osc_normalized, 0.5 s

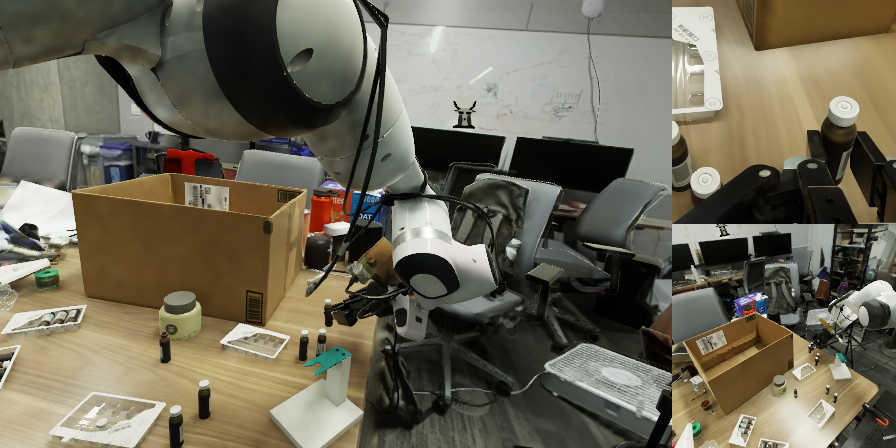R 666 -196 69, 27 78 -56, 96 -26 10, 17. Camera 27 -302 449, 95 17 -27, 20 -97 9

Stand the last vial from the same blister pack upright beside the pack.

[0.009, -0.009, -0.138, 0.085, 0.029, -0.085, 0.99]
